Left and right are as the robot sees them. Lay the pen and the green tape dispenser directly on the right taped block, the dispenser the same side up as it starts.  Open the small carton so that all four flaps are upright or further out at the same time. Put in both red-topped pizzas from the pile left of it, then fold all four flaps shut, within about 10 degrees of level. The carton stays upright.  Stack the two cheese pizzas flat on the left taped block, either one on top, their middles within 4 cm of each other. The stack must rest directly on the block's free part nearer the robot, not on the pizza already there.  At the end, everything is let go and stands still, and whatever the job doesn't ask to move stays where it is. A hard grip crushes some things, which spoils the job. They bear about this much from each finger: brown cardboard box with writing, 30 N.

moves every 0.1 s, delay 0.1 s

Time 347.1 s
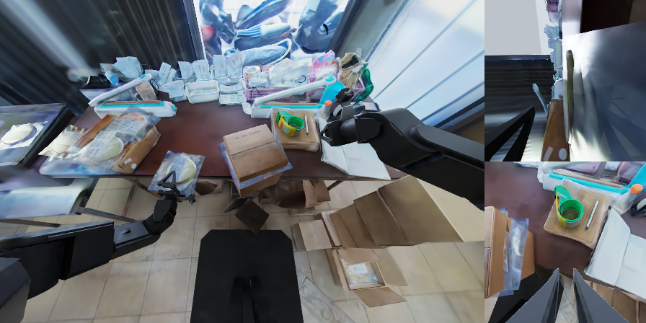C560 R565591331485582555596500527019e634546262 L426645317504507600499600493089e393580251

L502500499
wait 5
L500500499500500500460
L500500499500500500460
L500500499500500500460
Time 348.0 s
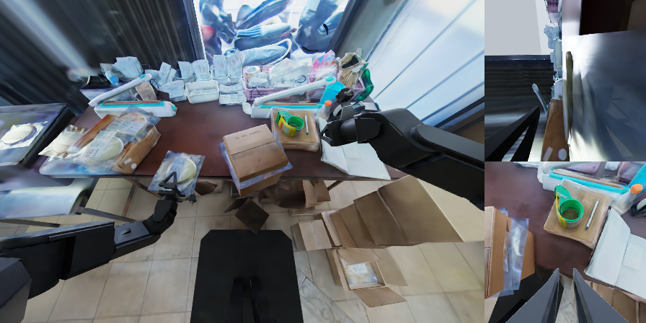C560 R565591331485582555596500527019e634546262 L427645317505507600500600493055e393580251

L500500499500500500460
L499500500500500500462
L499499500500500500478
L500499500500500500490
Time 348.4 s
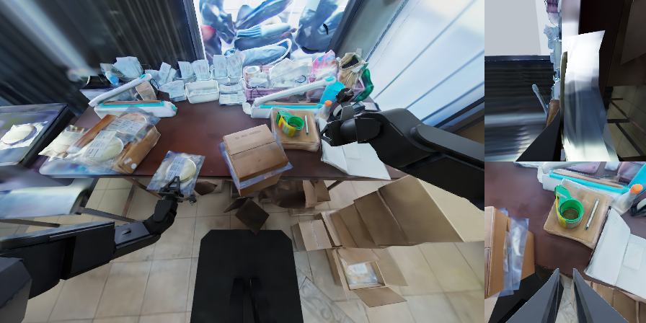C560 R565591331485582555596500527019e633546262 L427645317505507600499600493011e393580251

L500499500500500500490
L500499500500500500490
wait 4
L498485502
L495471504
L494459506
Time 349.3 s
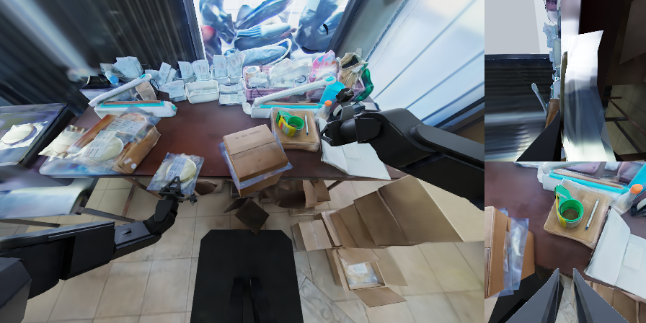C560 R565591331485582555596500527019e634546262 L428644317504509600500600491010e392579251

L487453511
L491452513503501500491
L495453511503501499491
L491454510503501499491
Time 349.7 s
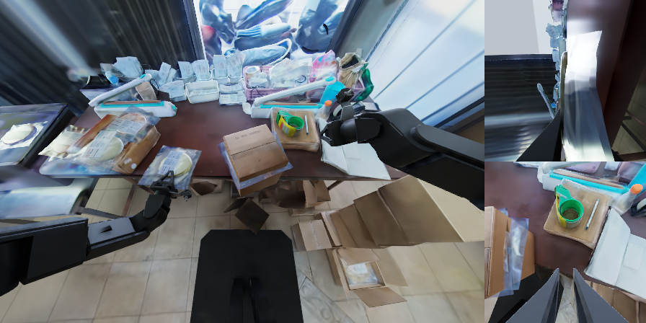C560 R565591331485582555596500527019e634546262 L425632319504510599499600490010e383568251

L486455510
L478458512
L473461512
L468467512500500501491
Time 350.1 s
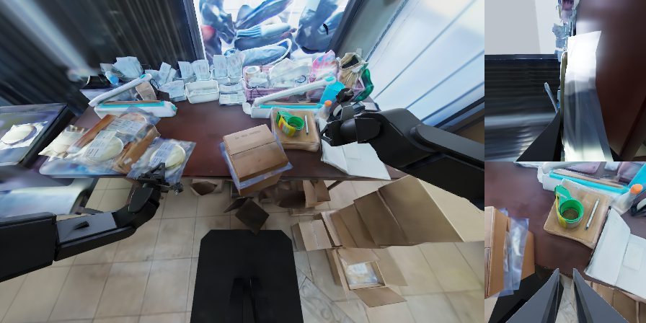C560 R565591331485582555596500527019e634546262 L420618321506509599500600491010e376557250

L464471512499500501491
L461475511500501502491
L461482509499501502491
L458487509
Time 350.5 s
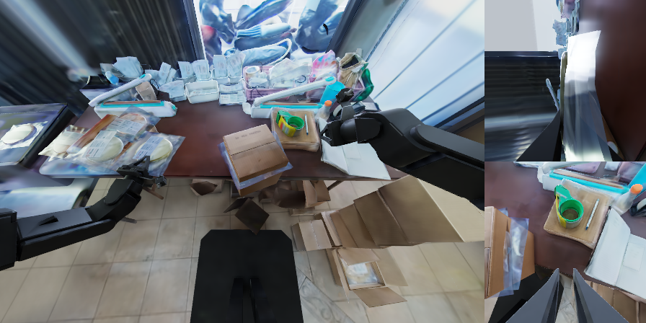C560 R565591331485582555596500527019e634546262 L410612324509513599501599487010e372548248

L454488509500499503491
L452490509499499504491
L452488509499499504491
L451487509499499504491
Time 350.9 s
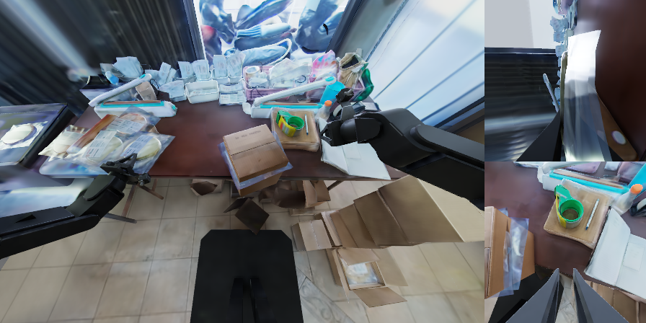C560 R565591331485582555596500527019e634546262 L395612326511518598502598482010e369542247

L452487509500499504491
L451486510500499504491
L451485511500499504491
L449483511501498504491
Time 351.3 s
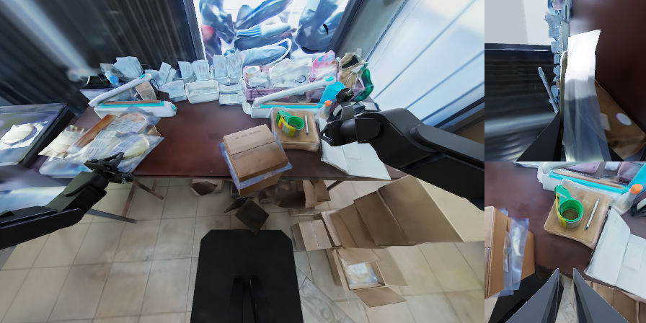C560 R565591331485582555596500527019e634546262 L384613327514522596501597477010e368539246

L448482511501498504491
L449483510500499504491
L449482510500498504491
L450481510501498504491
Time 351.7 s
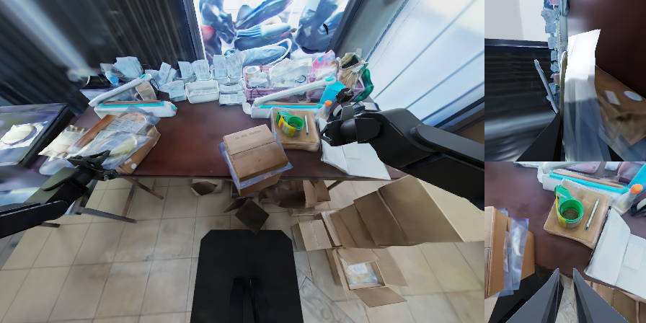C560 R565591331485582555596500527019e634546262 L369613329516527595500596473010e368537246

L456481509502498504491
L461482509502497504491
L475485507502498503491
L480486507502498502491
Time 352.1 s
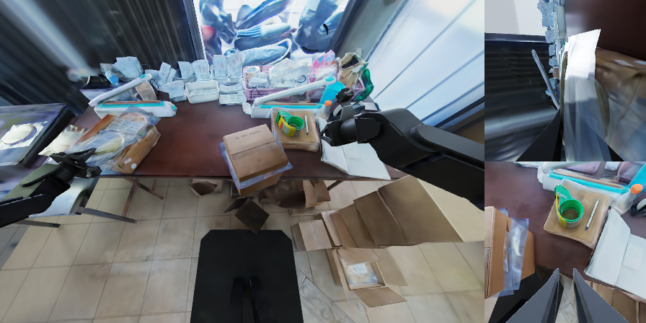C560 R565591331485582555596500527019e634546262 L357611330515528595497596472010e368536246

L482487507
L480486508502498501491
L481486508503498501491
L485487508503499501491
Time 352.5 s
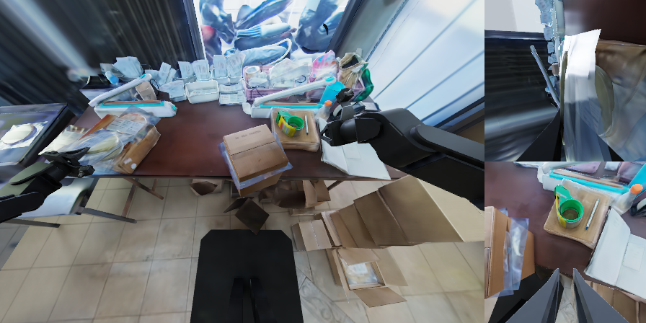C560 R565591331485582555596500527019e634546262 L353610330515530594496595470010e368536246

L487489508
L489490508
L489490508
L492490508
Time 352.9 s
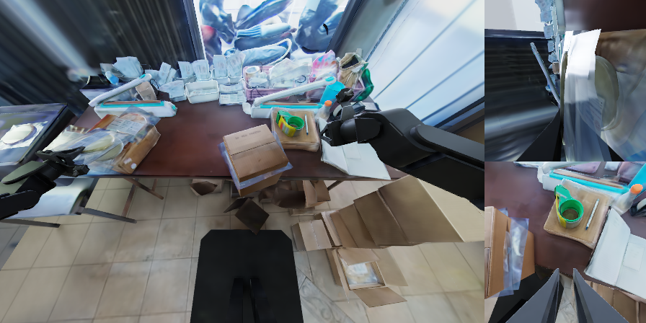C560 R565591331485582555596500527019e634546262 L349610330516530594496595470010e368536247

L494489508
L497490507
L497490507
L497490507
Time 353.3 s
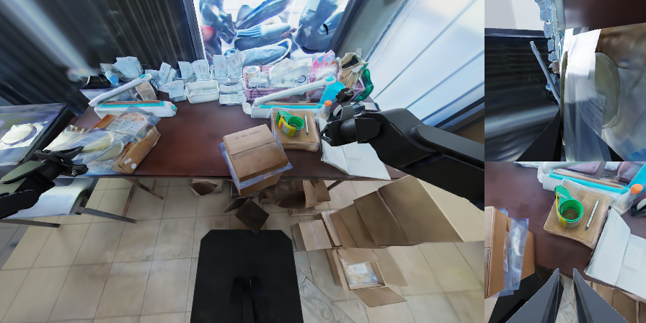C560 R565591331485582555596500527019e634546262 L348609331515529594496596471010e368536247

L498492505
L499496502
hold
L500498501
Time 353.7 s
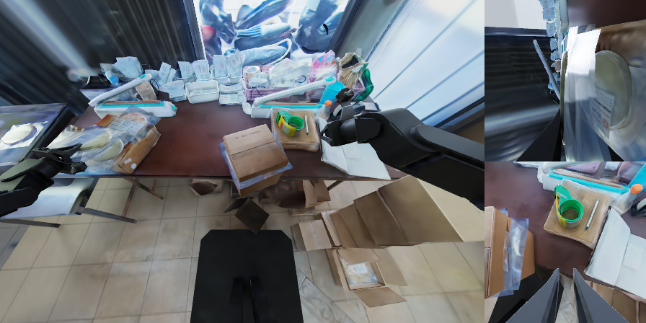C560 R565591331485582555596500527019e634546262 L348608332514528595496596472010e368536247

L499498501
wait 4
L500504500498500500491
L500508500496500500491
L501509500496500501491
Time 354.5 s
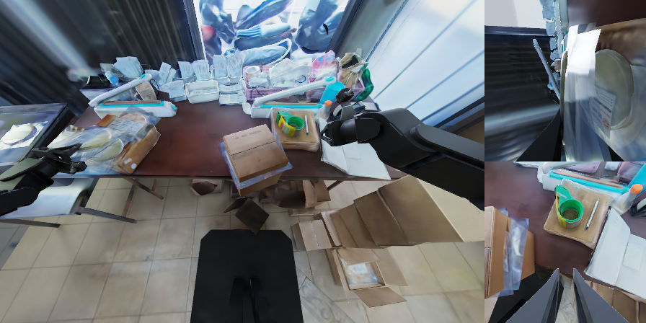C560 R565591331485582555596500527019e634546262 L347608333514530595497596471010e368536247

L501506499
L502507498497501501491
L502510498496501501491
L502511498496502502491
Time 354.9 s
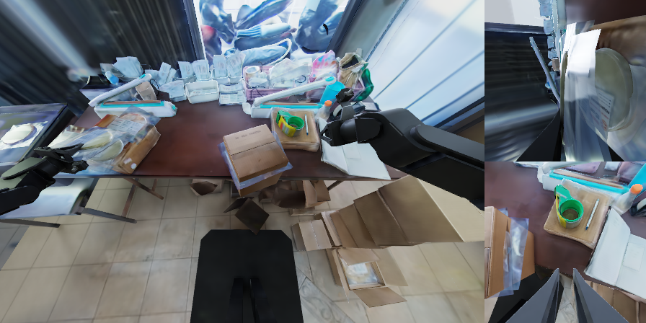C560 R565591331485582555596500527019e634546262 L347609333513531594497595469010e368537248

L502510498497502501491
L501507497
L500505497
L500504497
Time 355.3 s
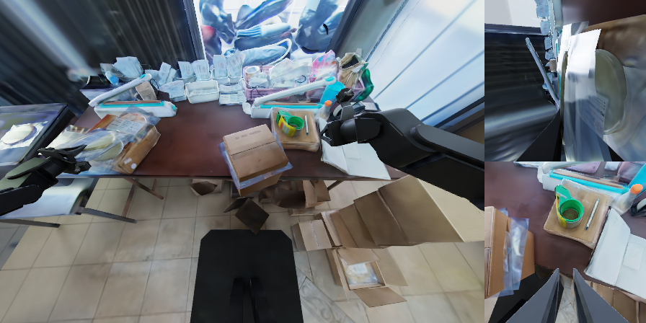C560 R565591331485582555596500527019e634546262 L348611334514533593496594467010e369538249

L501504497
L502504497
L502504497
L502503498
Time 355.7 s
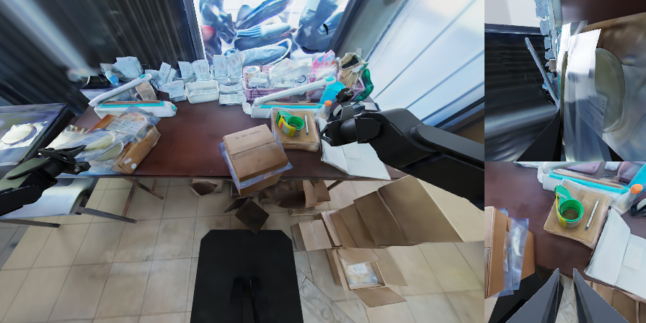C560 R565591331485582555596500527019e634546262 L347612333514533593496594467010e369538249

L501502498
L501501499
hold
hold
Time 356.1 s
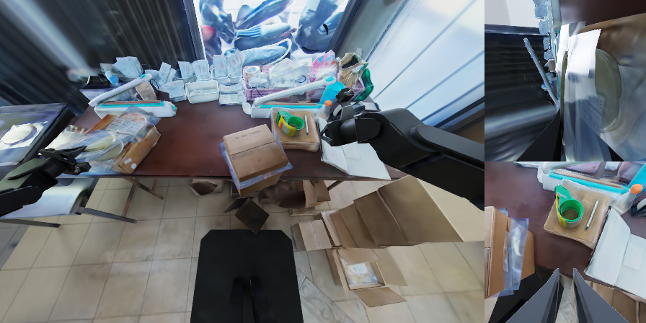C560 R565591331485582555596500527019e634546262 L347612333514534593496594466010e369537249

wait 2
L500500498491500502531
L500501496484500503531
L501495497483501502522
L492492497483499504500
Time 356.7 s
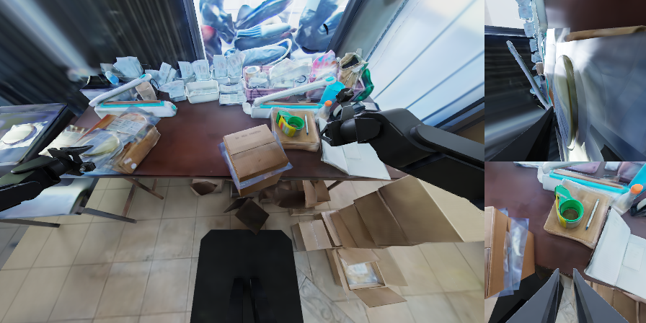C560 R565591331485582555596500527019e634546262 L350617333514550586494587451038e368535249

L492492497486499504500
L496495495488500503500
L494496487493500502500
L491492481497499501500
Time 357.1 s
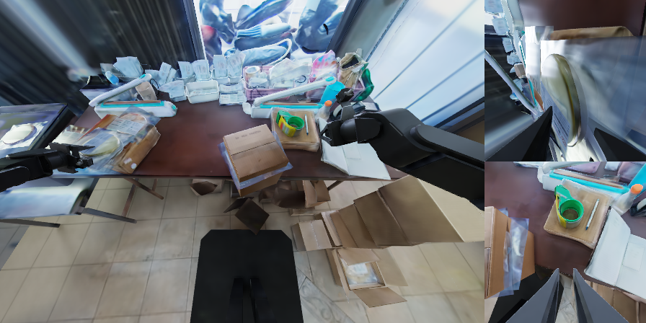C560 R565591331485582555596500527019e634546262 L350618332512567573490574433040e367528249

L488490474497499501500
L489488472497499501500
L492478477
L495469481
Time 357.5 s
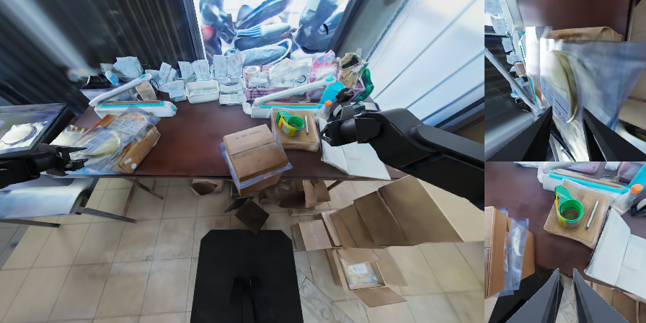C560 R565591331485582555596500527019e634546262 L348613325511569571489572432040e366522244

L495462484
L495456487
L494460482
L493466474
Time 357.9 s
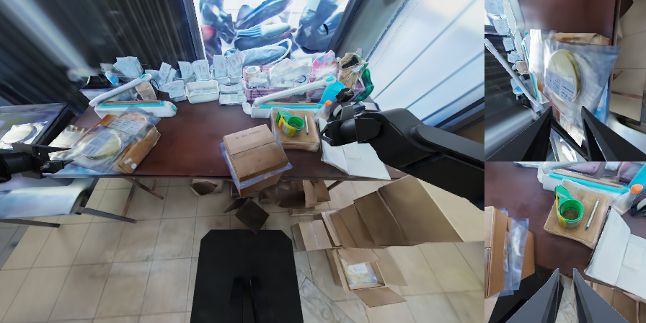C560 R565591331485582555596500527019e634546262 L346602318511570570490571430040e364513236

L494477475
L495486480
L498493485
L499495486
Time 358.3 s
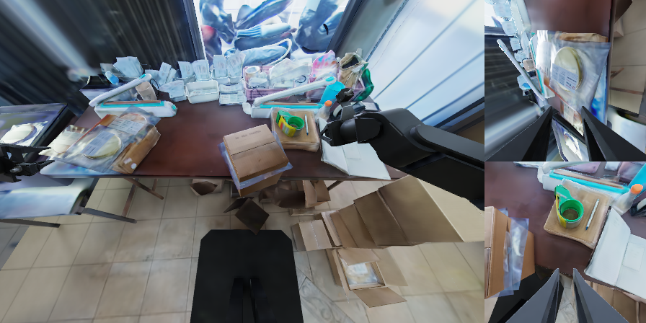C560 R565591331485582555596500527019e634546262 L345595314511569572488572432040e364507230

L496494484
L494495483
L494496483
L495497484
